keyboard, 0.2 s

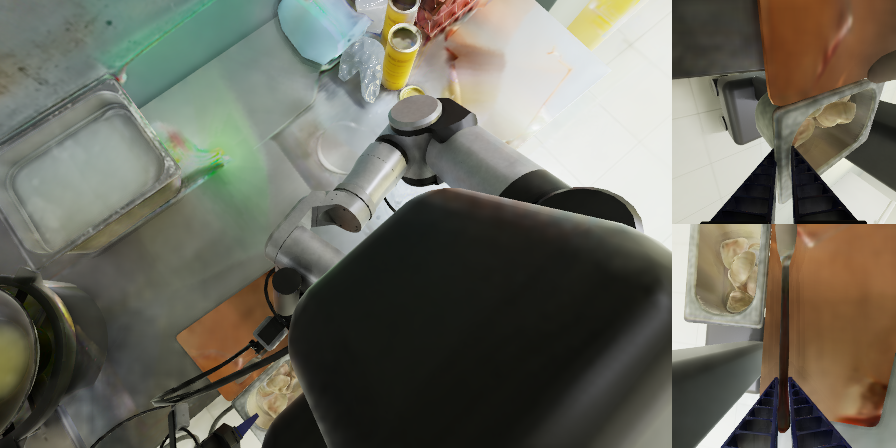R -73 734 -31, -17 92 -35, -75 11 66, 12. L -174 790 -243, 47 80 36, 60 -60 54, 14. Camera 784, 0 98 21, 100 0 0

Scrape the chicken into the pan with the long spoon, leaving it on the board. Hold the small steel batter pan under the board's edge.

R> a22 f2 w11 i2 e4 j2 x12 L> a5 w5 e2 x14
